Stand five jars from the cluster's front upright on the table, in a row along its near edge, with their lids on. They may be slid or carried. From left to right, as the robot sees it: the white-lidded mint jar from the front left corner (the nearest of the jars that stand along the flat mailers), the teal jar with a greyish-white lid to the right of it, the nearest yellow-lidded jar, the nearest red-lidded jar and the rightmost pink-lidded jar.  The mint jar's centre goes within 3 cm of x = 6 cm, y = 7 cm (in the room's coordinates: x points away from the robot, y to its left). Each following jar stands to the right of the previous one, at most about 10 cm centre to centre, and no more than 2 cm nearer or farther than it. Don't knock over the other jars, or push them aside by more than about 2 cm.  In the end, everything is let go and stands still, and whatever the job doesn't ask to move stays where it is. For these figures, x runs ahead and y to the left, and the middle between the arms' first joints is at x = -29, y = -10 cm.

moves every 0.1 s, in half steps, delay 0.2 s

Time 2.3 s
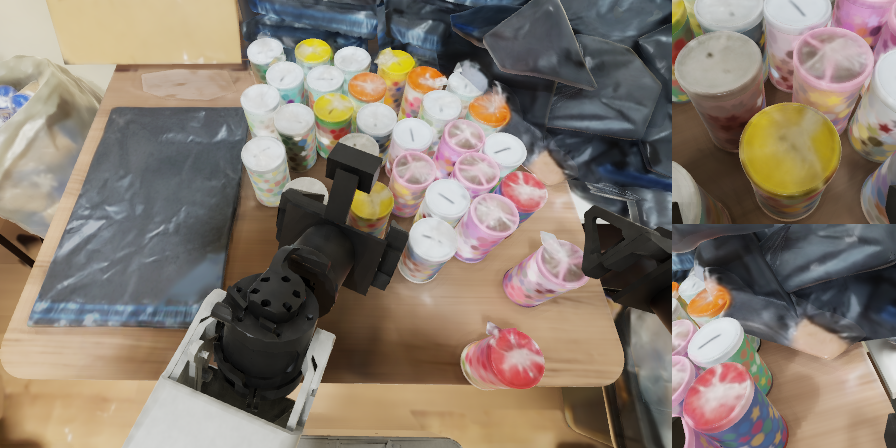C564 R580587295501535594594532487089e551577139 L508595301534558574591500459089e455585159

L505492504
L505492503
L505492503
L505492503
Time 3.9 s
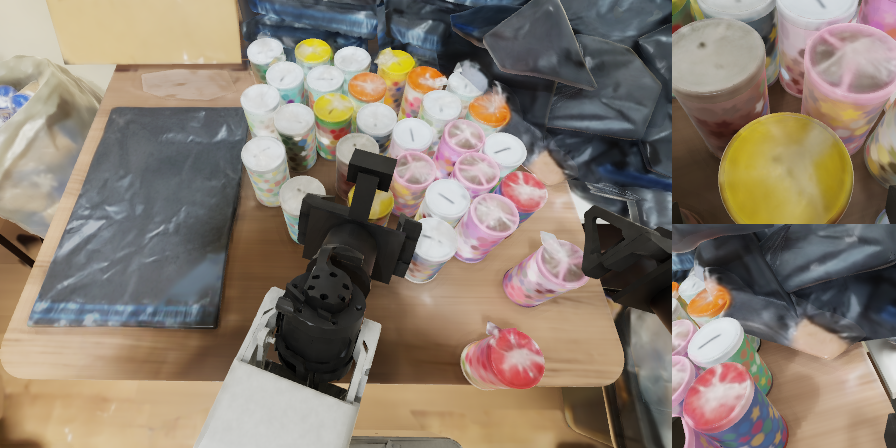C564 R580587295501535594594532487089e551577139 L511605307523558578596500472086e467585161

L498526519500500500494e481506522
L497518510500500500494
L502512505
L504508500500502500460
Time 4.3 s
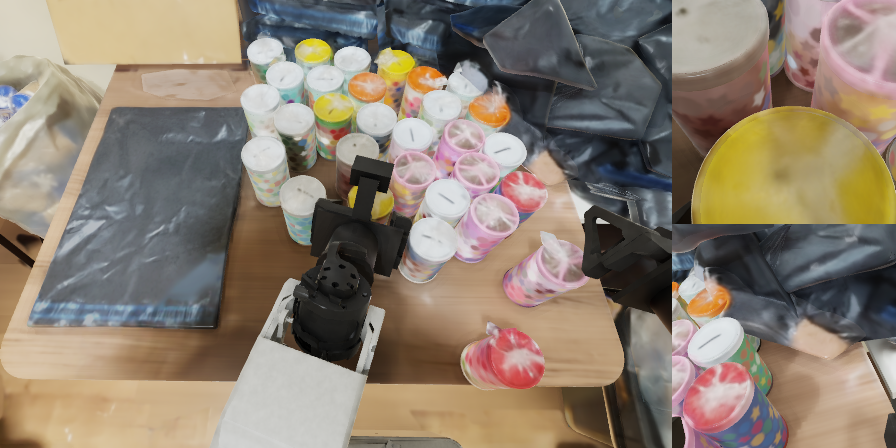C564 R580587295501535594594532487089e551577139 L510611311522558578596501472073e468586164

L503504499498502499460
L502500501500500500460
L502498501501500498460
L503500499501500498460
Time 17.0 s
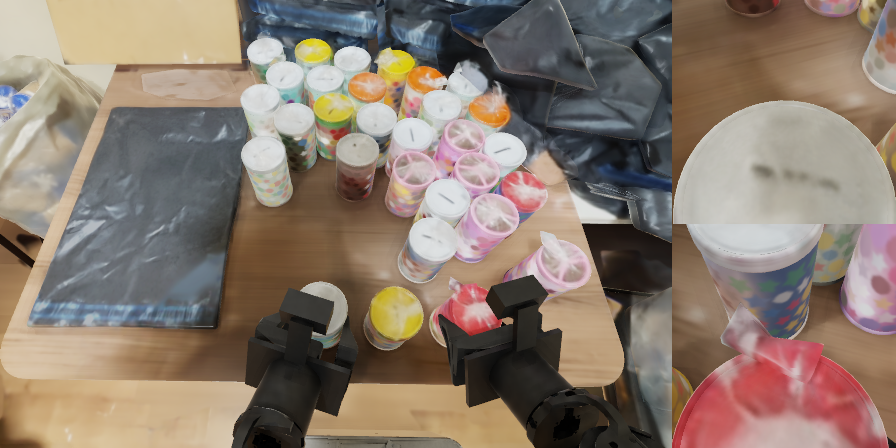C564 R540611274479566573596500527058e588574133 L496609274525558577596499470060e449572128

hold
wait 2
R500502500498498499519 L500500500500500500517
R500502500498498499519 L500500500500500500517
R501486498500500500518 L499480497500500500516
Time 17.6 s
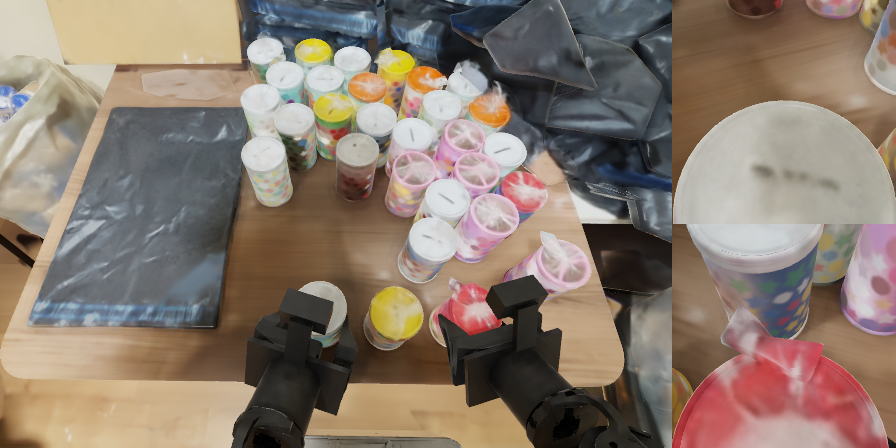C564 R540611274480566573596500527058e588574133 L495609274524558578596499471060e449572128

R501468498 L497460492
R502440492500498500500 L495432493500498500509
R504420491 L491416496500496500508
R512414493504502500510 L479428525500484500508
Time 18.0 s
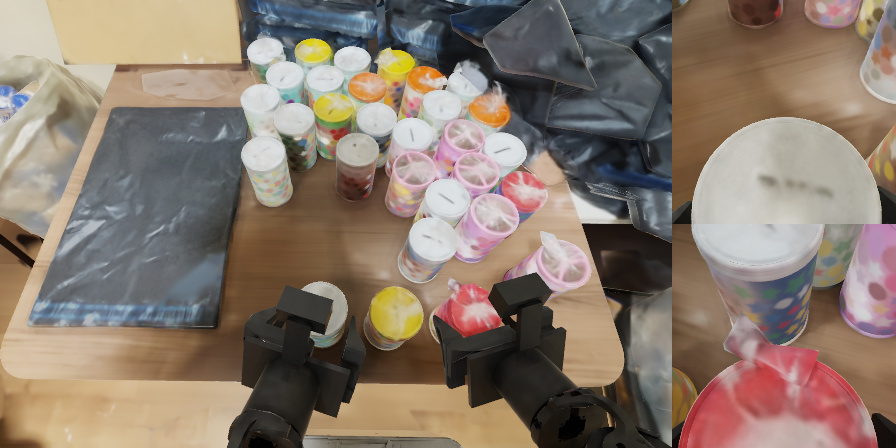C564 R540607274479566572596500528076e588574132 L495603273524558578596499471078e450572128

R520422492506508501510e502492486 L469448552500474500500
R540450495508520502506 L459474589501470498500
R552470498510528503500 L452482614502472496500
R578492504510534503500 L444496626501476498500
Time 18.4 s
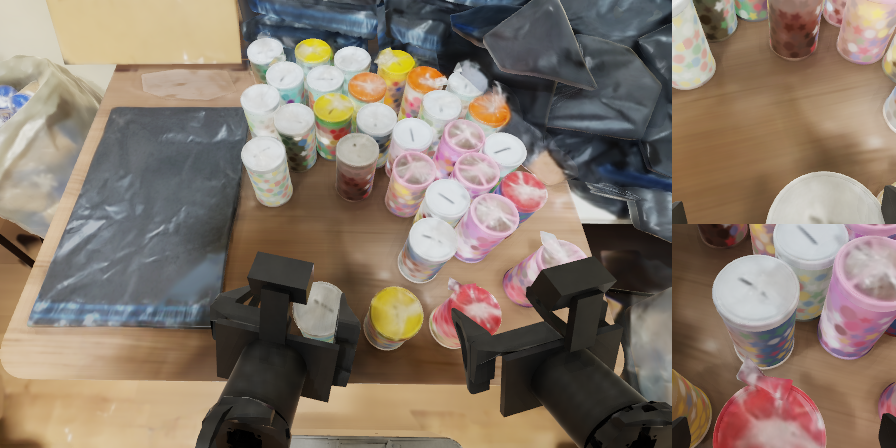C564 R544592273483563576597498523085e587573130 L489592281512558580599501484085e457575133

R589502505509532504500 L450500627501482498500
R586508506508522502500 L458504615502490496500e502536616
R569512504504512502500 L458506606501494498500e484528608
R545514504 L467504577
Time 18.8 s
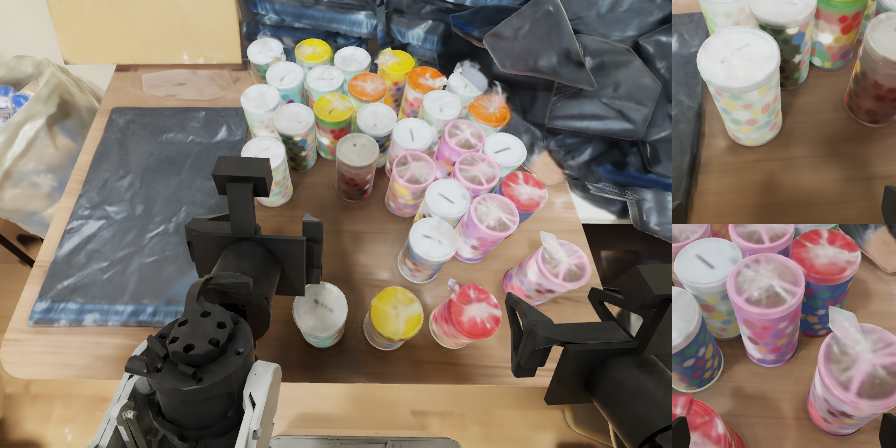C564 R561591275500557582600499501085e582571124 L478593303502558582600500498085e465583152

R531510504e528498502 L478502551
R513502502e523498502 L494502522
R504500500 L504504506
L504504497
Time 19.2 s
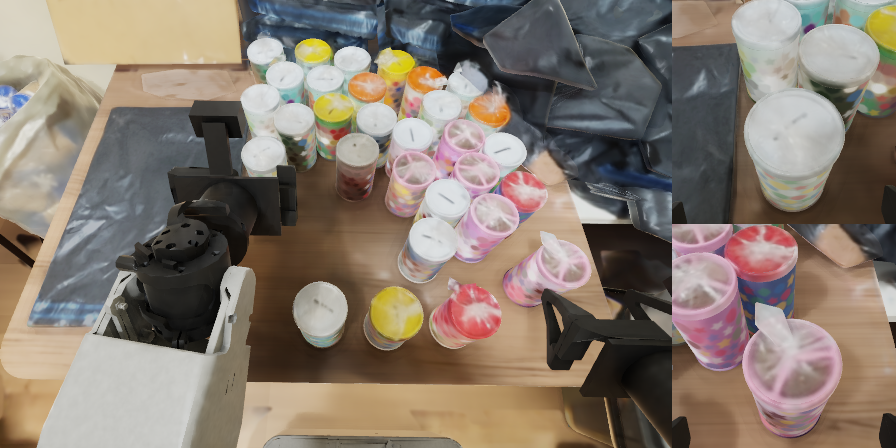C564 R567593275500557582600500500085e584570123 L472593315499557582600502500085e463586164

L504504497
L503502499
hold
hold
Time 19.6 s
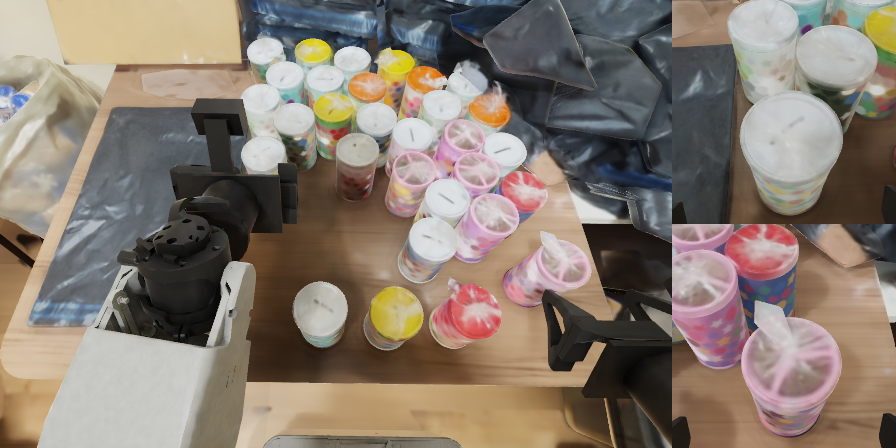C564 R568593275501557582600499500085e585570124 L472593315500557582600501500085e463586165

hold
R503518517 L503518517
R506536534 L504534533
R509560551 L506554552
R506562565 L507558563
R505556554502500501490 L506550552501500498489
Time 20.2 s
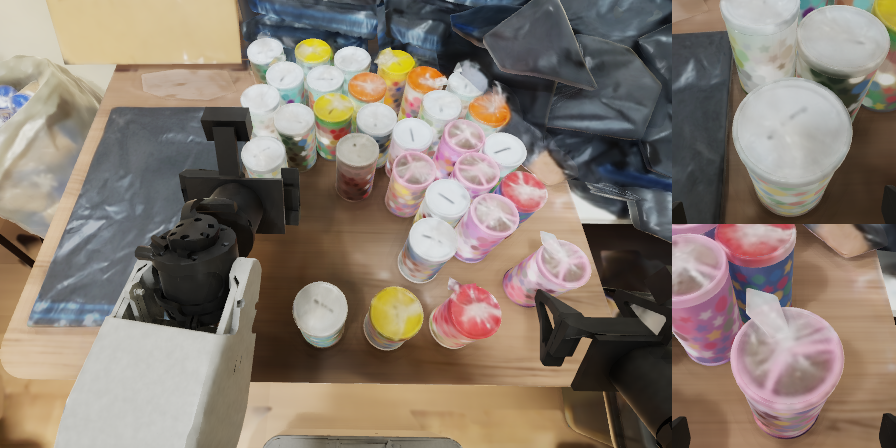C564 R569600279501558582600499499085e585572127 L472601319500559581600501500085e463587168

R502542537502500501490 L504536537501500498489e486502533
R499522521502500501490 L502516523503500499490e483502521
R498514513 L502510514
R499506506500500500460 L497504507501498503460
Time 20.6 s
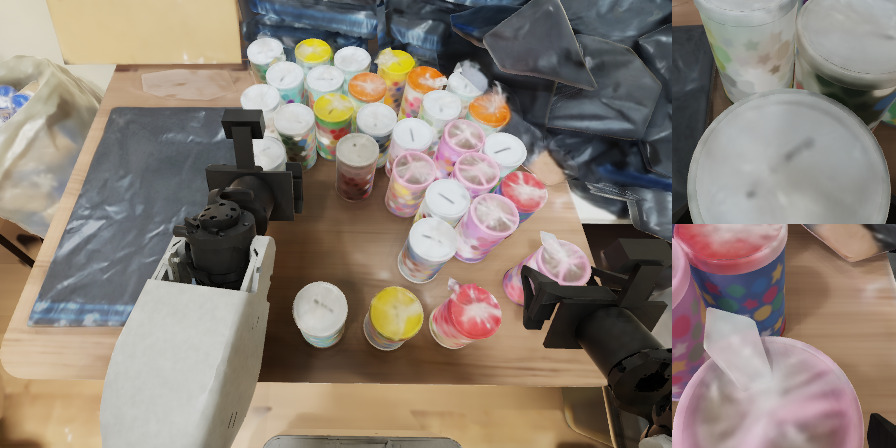C564 R570608288502556583600499499073e585576135 L475610327502559581600499498073e463587174

R498502504500500500460 L497498505502498501460
R497500501500500500460 L500494504502500501460
R497500501500498500460 L498494504502500501460
R497500501500498500460 L498496504502500501460
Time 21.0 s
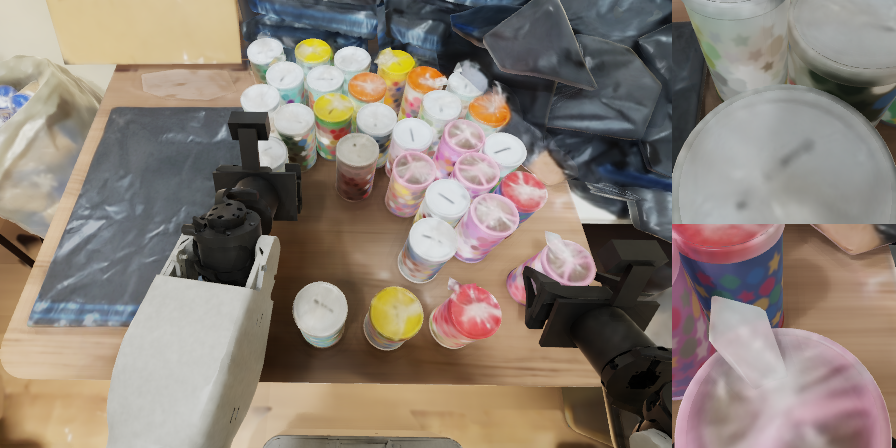C564 R570610288502557582600499498061e585576135 L474611327501559581600499499062e462587175

L500496504
L500496504
L498496504
hold
hold
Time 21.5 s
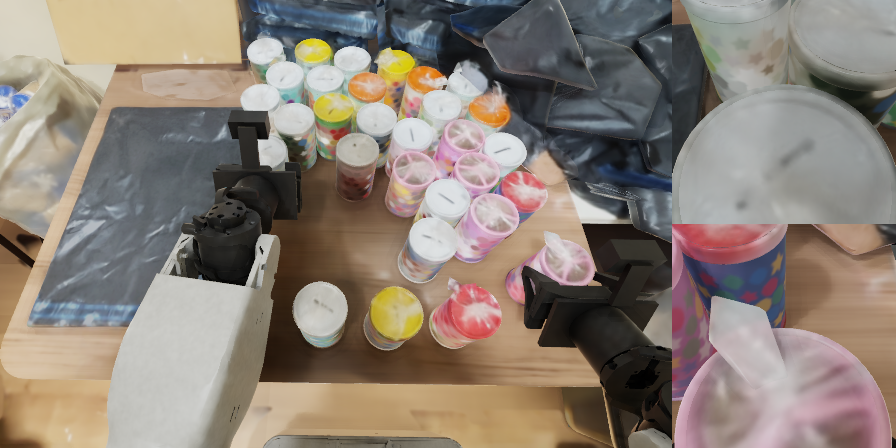C564 R570610288501557582600499499061e585576135 L474610328501558581600500499062e462587175

hold
R500490500 L500480491
R499482497 L500460482
R496474489 L497452441
R494468480 L496458403
R485478462500496500490 L491486365
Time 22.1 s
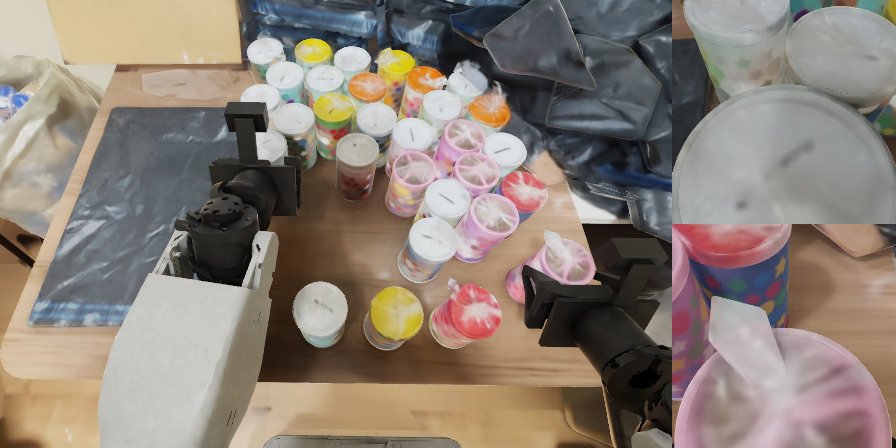C564 R569607288501557582600499499061e585576134 L475602325502556583600499499062e461587170

R476492444498492499490 L492504350496502500490
R479506441498492499490 L490512345e456454346
R486510447 L490512336497504501490e450438336
R490516462500498500490 L492524336e452428335
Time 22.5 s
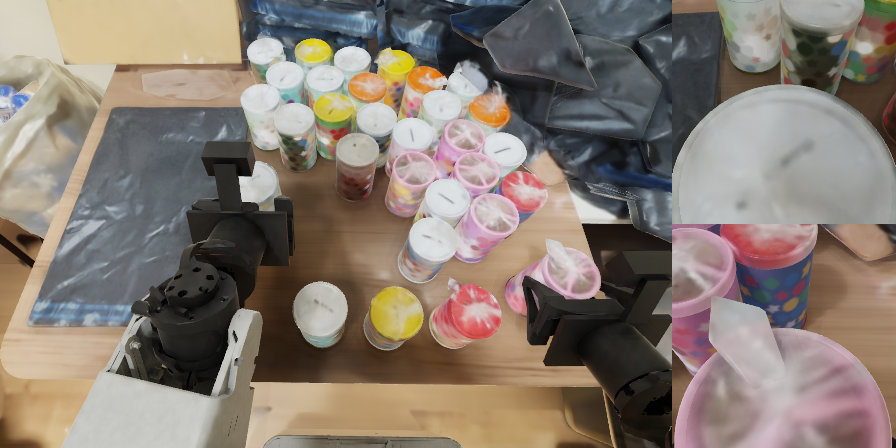C564 R565604280497557582600500503061e586573129 L473600303501557582600500498062e459582151

R491520473 L496536332e457416335
R496520485 L499548358e467424365
R501520489 L500554385e473436394
R503514495 L500552422e482456431
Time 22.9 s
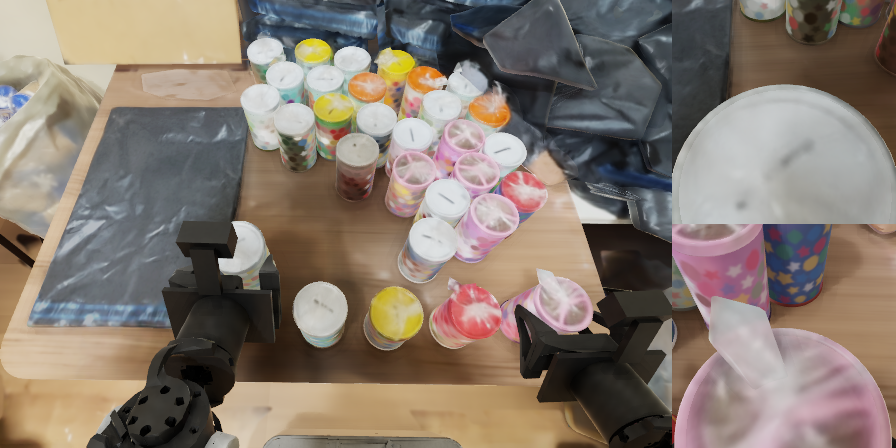C564 R563608274496557582600500505061e587569123 L472603283502557582600500497062e453574132

R504510497 L499542460
R503506499e510500503 L501516494
Re510500503
hold
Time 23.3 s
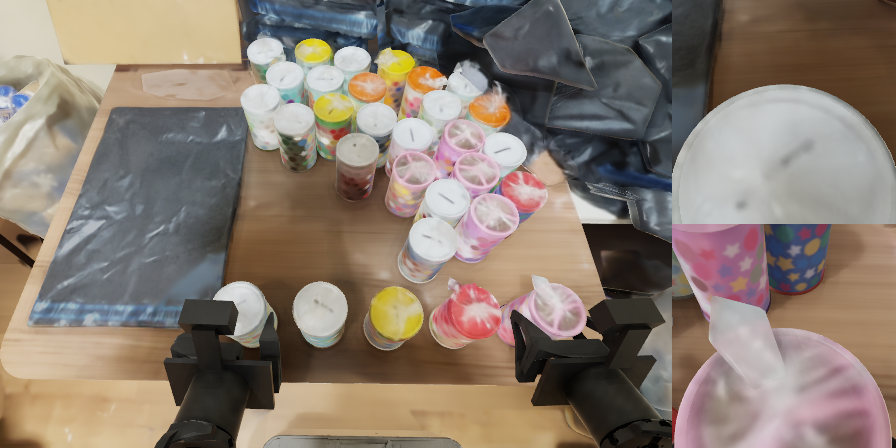C564 R563609274496557582600500505061e587569123 L472610273502558581600500497062e451568122

hold
hold
hold
R503500499498500499516 L500500500500500500515
R502500501498500499516 L501500498500500500515
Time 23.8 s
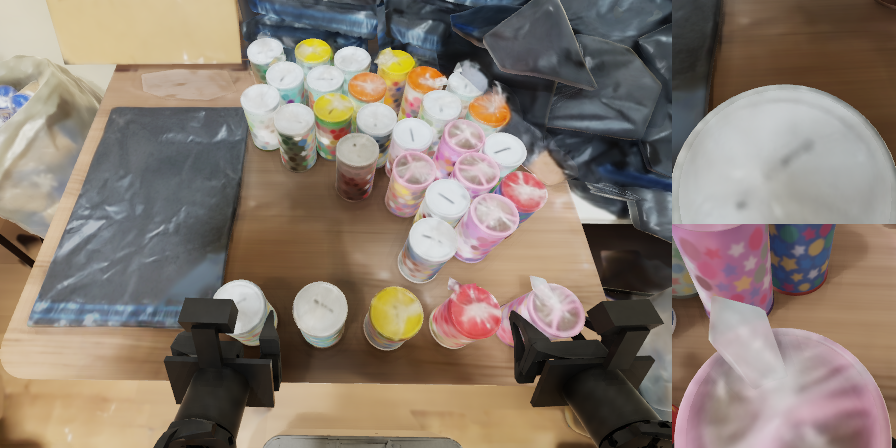C564 R563609273496556582600500505061e588569123 L472610273502558581600500497062e451568122

R501484498500500500515 L500486496500500500514
R500466496 L500470496
R499434488 L499438488500500500505
R500412482 L497420479498500499505
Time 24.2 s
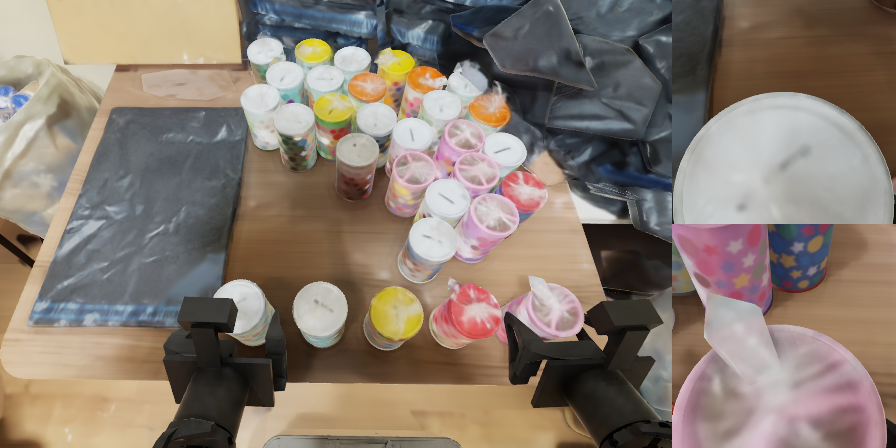C564 R562607273496557582600500505076e588568122 L472607273503557582600500497075e451568121

R501414470500500500511 L498420468500500500510
R503428461501500498511 L497434461500500500508
R503460461498498499506 L495466460
R504482464e525472472 L495488464e476472471
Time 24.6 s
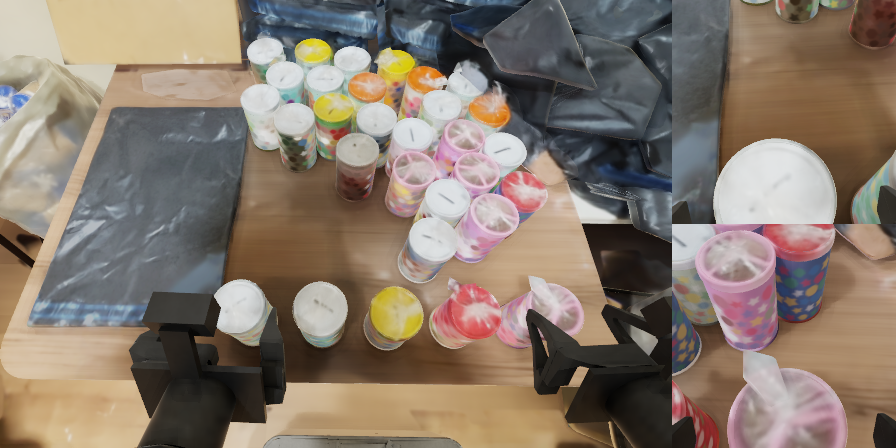C564 R562591269496556583600500505085e589565119 L473592269503557582600500496085e450565118

R503494479e522484486 L494500480e479484483
R502496492 L498500490
R500496500
R499496502
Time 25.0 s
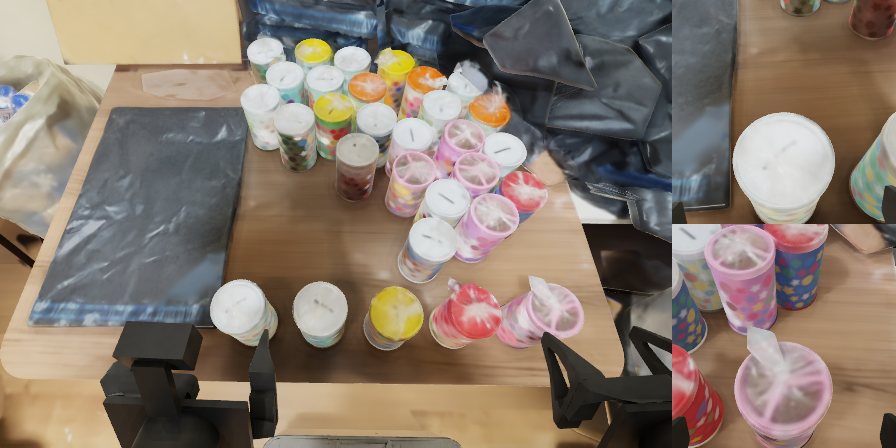C564 R563590264495558581600499506086e592562114 L471591264502558581600501496086e447561114

R499496502
R499496502
hold
hold
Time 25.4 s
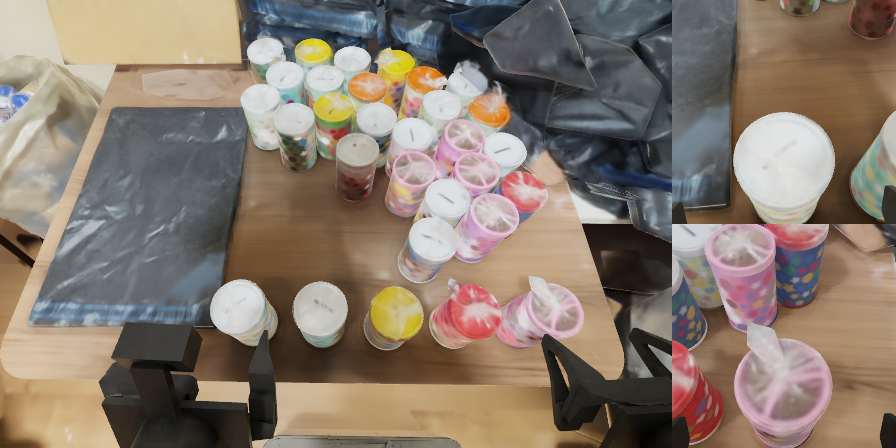C564 R563590264495558581600499506086e593561114 L471591264502558581600501496086e446561114

hold
hold
hold
hold
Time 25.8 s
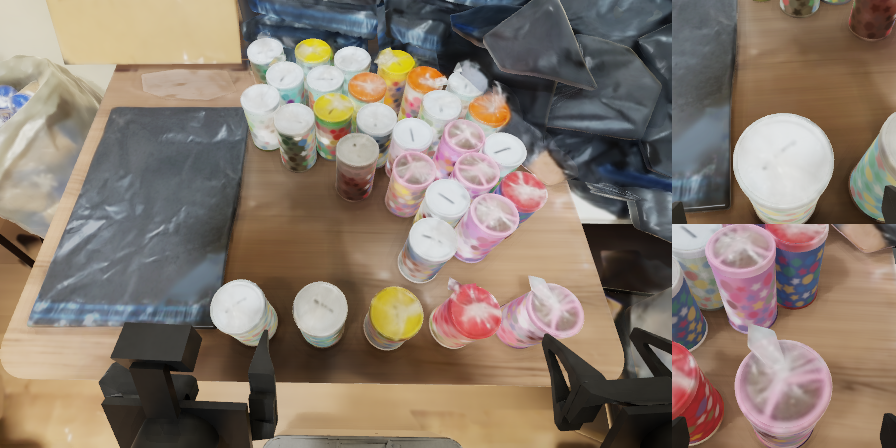C564 R563590264495558582600499506086e593561114 L471591264502558581600501496086e447561114

hold
hold
hold
hold
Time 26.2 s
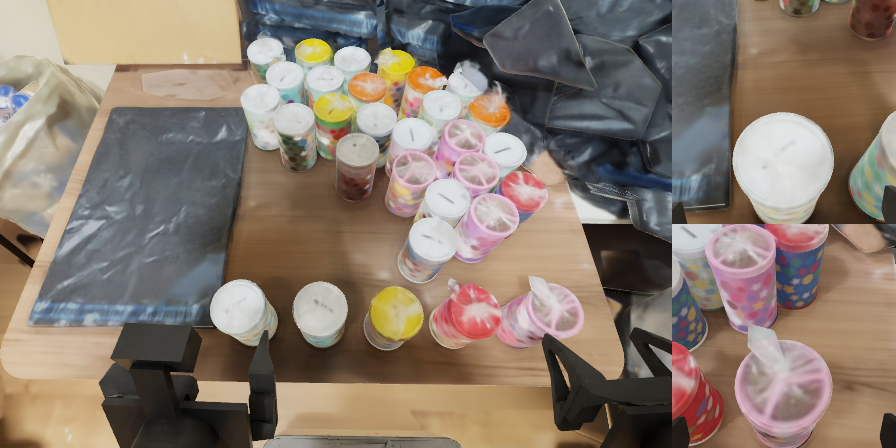C564 R563590264495558582600499506086e593561114 L471591264502558581600501496086e447561113

done
